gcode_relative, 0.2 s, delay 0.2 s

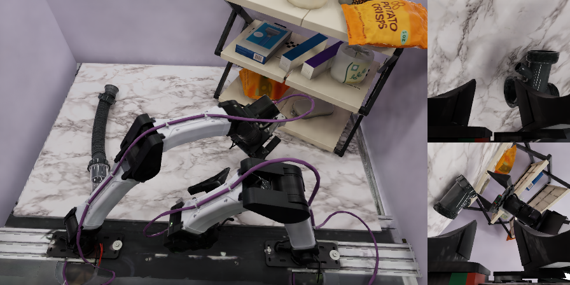R 150 -99 134, 93 -20 -30, 36 52 78, 72. L 295 -172 64, 30 -38 -87, -75 -66 3, 71. Camera -261 -67 871, 59 2 -81, 4 -100 0

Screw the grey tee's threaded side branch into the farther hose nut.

T1 G91 G1 X0.0 Y0.0 Z0.0 A0.0 B0.0 C0.0 S71.9
T2 G91 G1 X0.0 Y-0.8 Z-0.7 A0.1 B0.0 C-0.3 S69.9
